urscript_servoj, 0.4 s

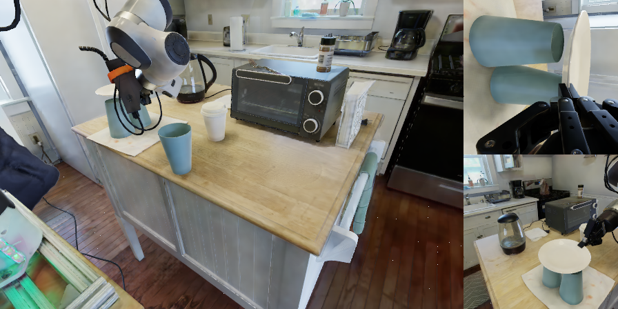R joints -29 8 23 -140 76 119 -52, 486 151 168, 17 87 -45, 10 44 89, 3. Camera 11 -564 405, 70 47 -53, 54 -84 -3
servoj([-0.5068, 0.1440, 0.4065, -2.4442, 1.3305, 2.0689, -0.9046])
rq_move(245)

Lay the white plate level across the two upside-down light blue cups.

servoj([-0.5029, 0.1666, 0.4101, -2.4418, 1.3565, 2.0819, -0.9341])
rq_move(255)
